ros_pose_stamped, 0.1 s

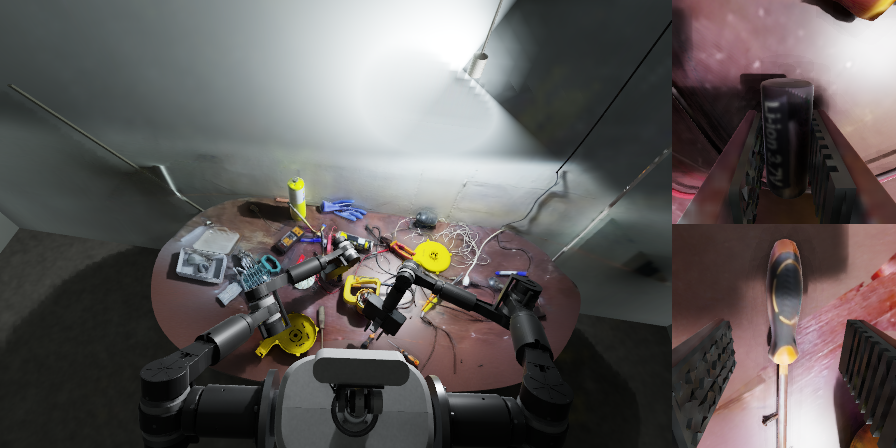R 328 -100 83, -33 28 -90, 60 80 3, 47. L 575 36 25, 0 1 -100, 56 -83 -1, 18. Camera -97 49 1439, 55 0 -83, 3 -100 2
right_pose: {position: {x: 0.3279, y: -0.1001, z: 0.0834}, orientation: {x: -0.304, y: -0.926, z: -0.083, w: 0.205}}
right_gripper: {position: 0.0471}
left_pose: {position: {x: 0.5751, y: 0.0361, z: 0.0246}, orientation: {x: -0.956, y: -0.293, z: -0.001, w: 0.004}}
left_gripper: {position: 0.0183}

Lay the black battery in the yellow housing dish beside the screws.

right_pose: {position: {x: 0.3280, y: -0.1003, z: 0.0835}, orientation: {x: -0.304, y: -0.926, z: -0.083, w: 0.205}}
right_gripper: {position: 0.0474}
left_pose: {position: {x: 0.5841, y: 0.0375, z: 0.0849}, orientation: {x: -0.955, y: -0.295, z: -0.005, w: -0.001}}
left_gripper: {position: 0.0093}
